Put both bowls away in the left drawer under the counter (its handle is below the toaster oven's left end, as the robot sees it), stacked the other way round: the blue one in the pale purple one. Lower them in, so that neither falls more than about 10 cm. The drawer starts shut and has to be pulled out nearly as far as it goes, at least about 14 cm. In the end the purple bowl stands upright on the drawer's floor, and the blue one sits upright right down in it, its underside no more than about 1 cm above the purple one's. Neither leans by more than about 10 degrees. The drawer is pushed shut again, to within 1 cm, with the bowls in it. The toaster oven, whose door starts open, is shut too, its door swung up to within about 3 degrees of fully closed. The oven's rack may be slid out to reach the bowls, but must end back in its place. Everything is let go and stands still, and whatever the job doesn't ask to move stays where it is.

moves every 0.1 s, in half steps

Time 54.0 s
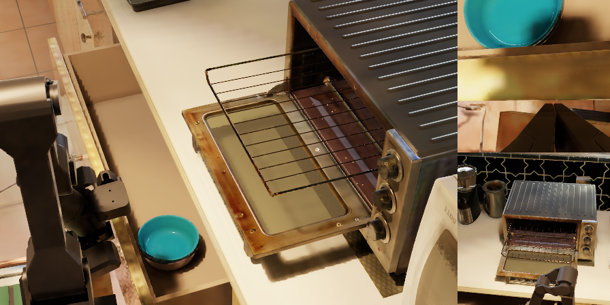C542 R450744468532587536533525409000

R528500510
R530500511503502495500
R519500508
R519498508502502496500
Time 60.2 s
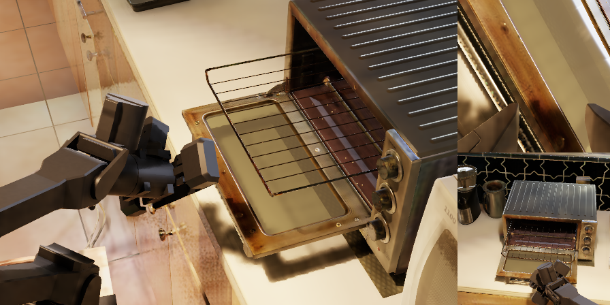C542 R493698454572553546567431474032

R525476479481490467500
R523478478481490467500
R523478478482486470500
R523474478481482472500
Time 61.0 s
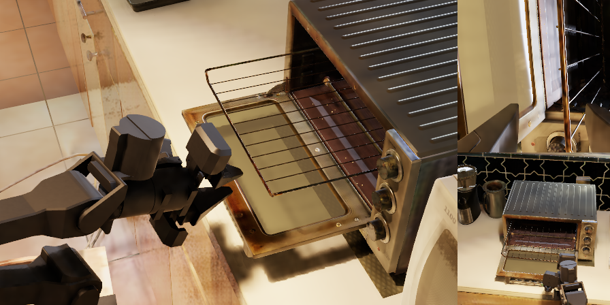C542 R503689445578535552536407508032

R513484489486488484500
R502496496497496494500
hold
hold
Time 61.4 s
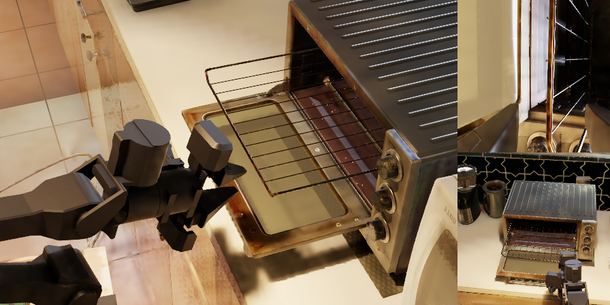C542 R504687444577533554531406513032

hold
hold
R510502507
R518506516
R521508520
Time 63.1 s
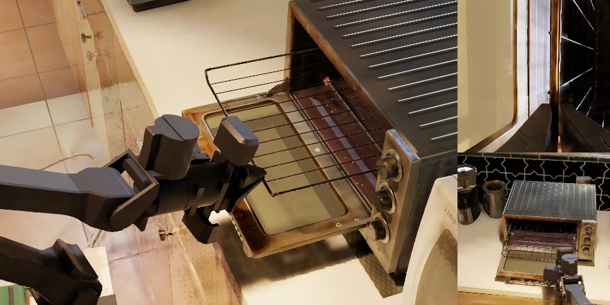C542 R512691451577533554532406512003

R511500506
R522500509
R528498510
R528500510
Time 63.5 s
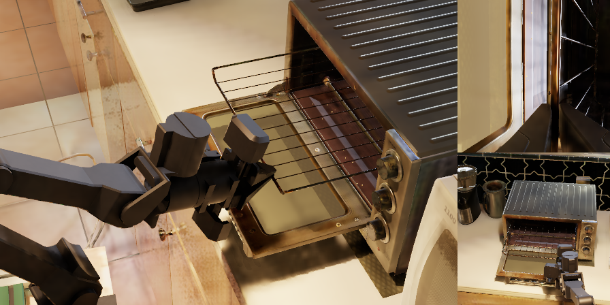C542 R517691452577533554531406512002

R519500508
R519500508
R522500509
R527498512
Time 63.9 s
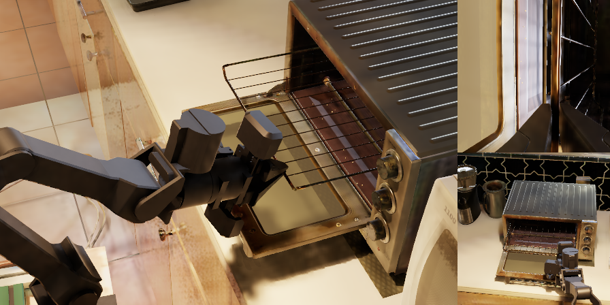C542 R521690454577533554532406512002

R528500510
R517502507
R517500507
R522500509
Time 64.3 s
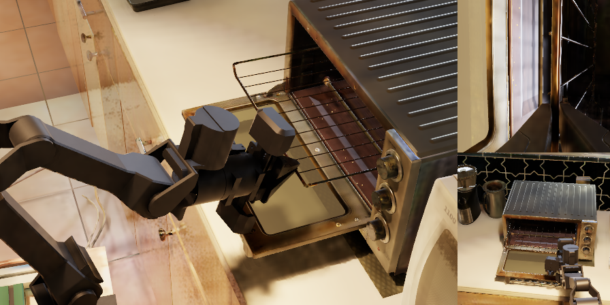C542 R525690455577533554532406512002

R528500510
R528500510
R519502508
R519500508
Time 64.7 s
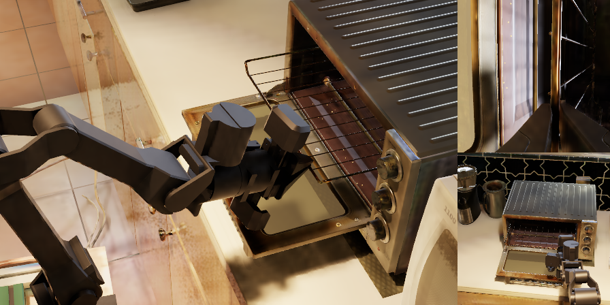C542 R530690457577533554532406512002

R522500509
R528500510
R528502510
R520502506
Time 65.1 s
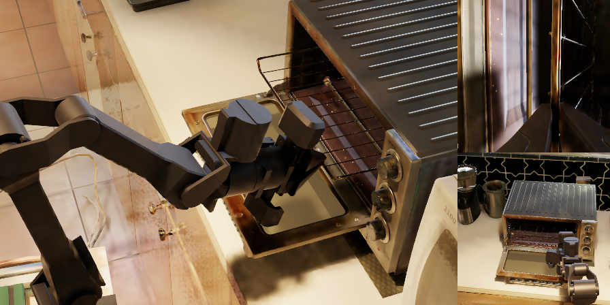C542 R535691459577533554532406512002

R517500507
R522502509
R528502510
R528502510
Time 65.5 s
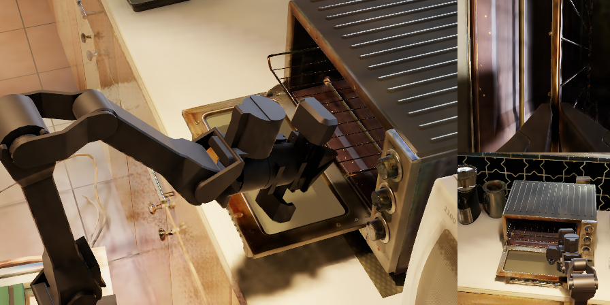C542 R539690461577533554532406512002

R518502505
R517502507
R522502509
R527502512
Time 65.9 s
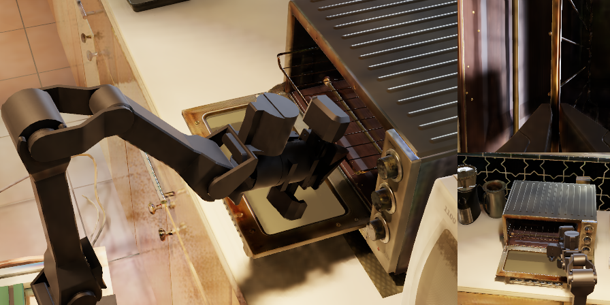C542 R543691462577533554532406512002

R528500510
R519500508
R519500508
R523500508
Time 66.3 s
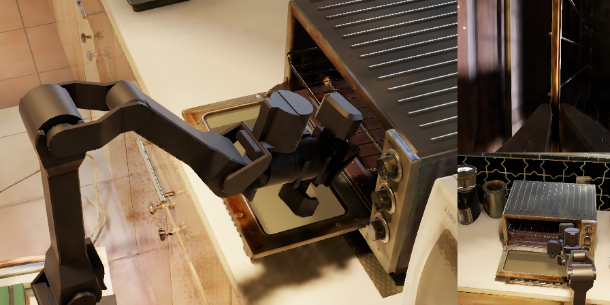C542 R548691464577533554532406512002

R528502510
R520500506
R512500504
R512500504
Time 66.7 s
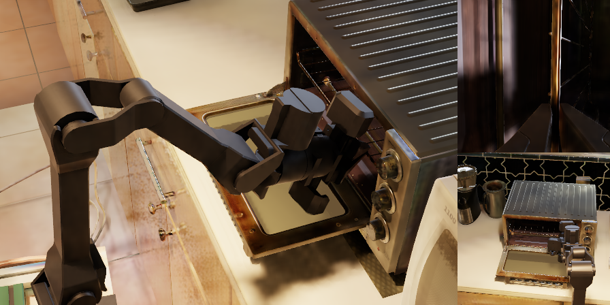C542 R552691466577534554532406512002

R508498502
hold
R502500501500502500528
R502500501500502500528
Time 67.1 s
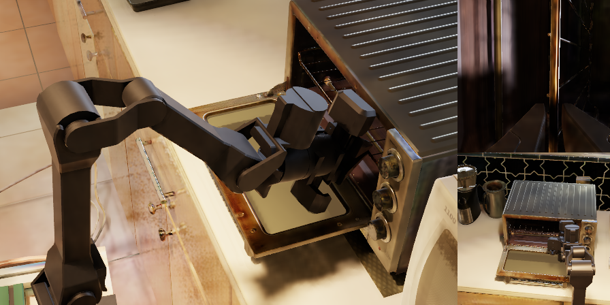C542 R552691466577534554532406513018

R502502501499500502521
hold
hold
hold
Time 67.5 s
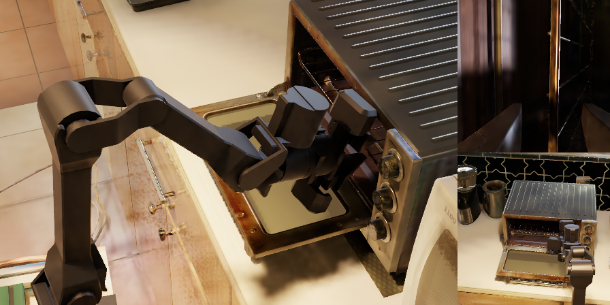C542 R553691466577534554533406513029

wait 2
R490496493
R480492487
R474490484
R477490483
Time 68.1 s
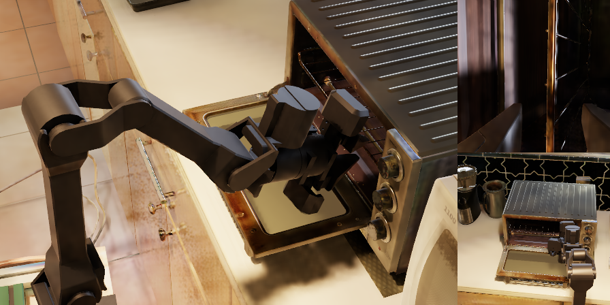C542 R550690464577534554533406513029

R483494489
R461478484
R434460479
R418452475
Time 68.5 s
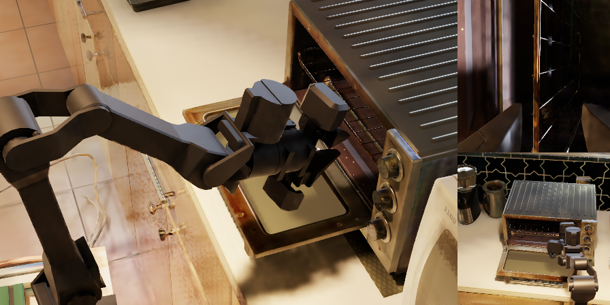C542 R540683460577534554532406513029

R418450475
R452472484
R485490494
hold
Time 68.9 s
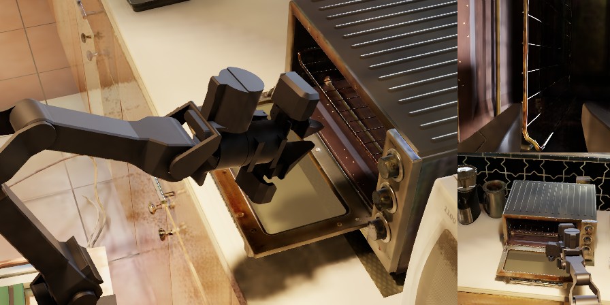C542 R531678458577534554532406513029

hold
hold
R487508507501498503500
R456528520501498507500
R416556531501496516500
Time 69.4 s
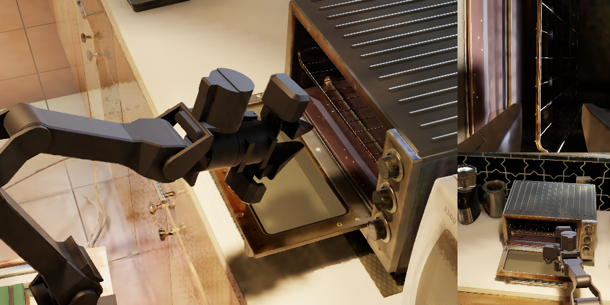C542 R526681461575536555535407513029

R386578533500494521500
R373590523498494521500
R373594510494494520500
R389584496494496515500
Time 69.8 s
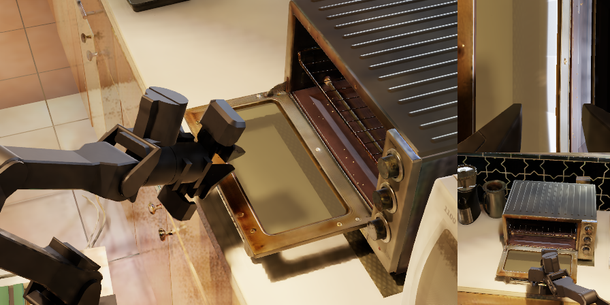C542 R504696465568546557545412517029

R414568487494498511500
R450542487497500505500
R481518492
R496504498
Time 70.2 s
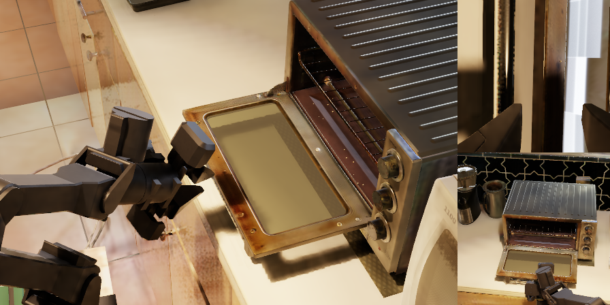C542 R492705463565550556549415519029

hold
hold
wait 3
R508506506500500500519
R516512513500500500519
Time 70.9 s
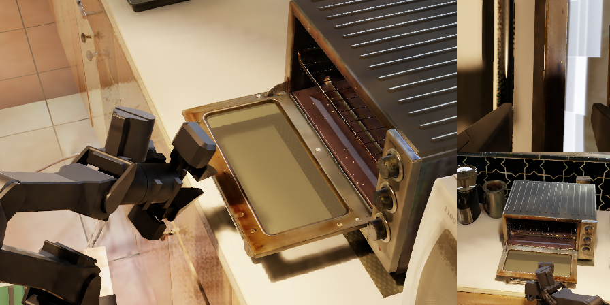C542 R493706463565550556549415519045

R514510512500500500509
R513512514500498500517
R517514516500500500518
R514510512500500500509
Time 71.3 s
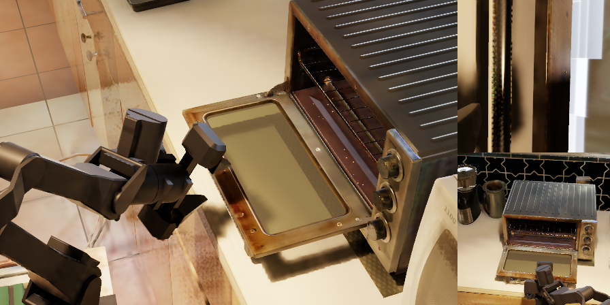C542 R496708466565550557549415519070

R513510514500500500515
R515514515500500500516
R514510512500500500508
R514510512
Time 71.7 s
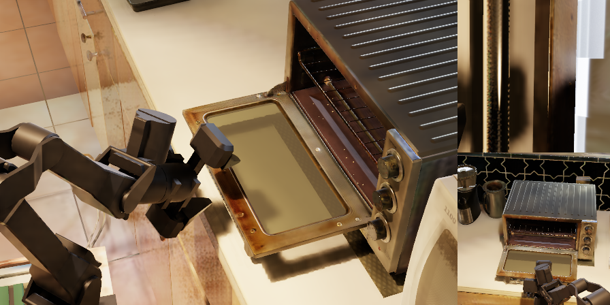C542 R498711469565551557550415519084

R517512516
R513510514
R513510514
R517512516
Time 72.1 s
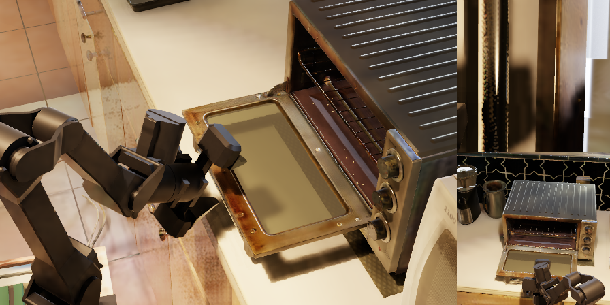C542 R501713471565551556550415519084

R514510512
R509492509
R505480507499500497500
R501460503500500496500
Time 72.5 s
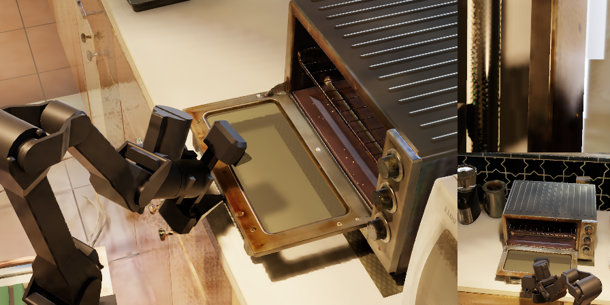C542 R503713473565552556550416520084

R497440501503500495500
R502428501504500493500
R505428503504500493500
R510430503504500493500
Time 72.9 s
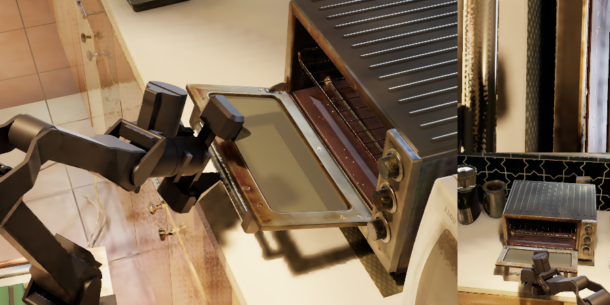C542 R503700473566548558546413519085

R512434504503500495500
R518434505503500495500
R520434506503502495500
R523440508
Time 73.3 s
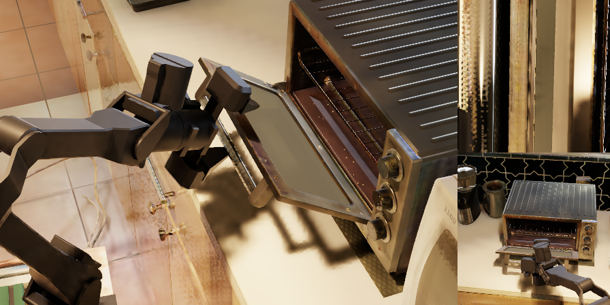C542 R506687475568545558544412517085

R528440510502500496500
R535444511
R534448513
R537452515
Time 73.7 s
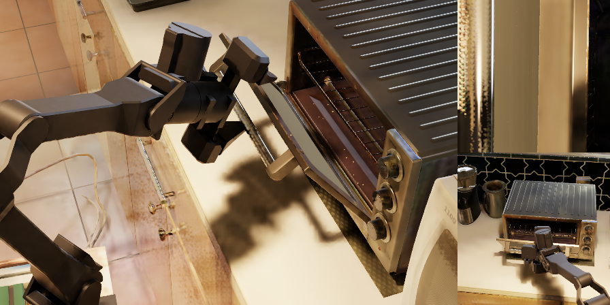C542 R513676477569544558543411516085

R541454517
R545456517
R545462517
R536474512
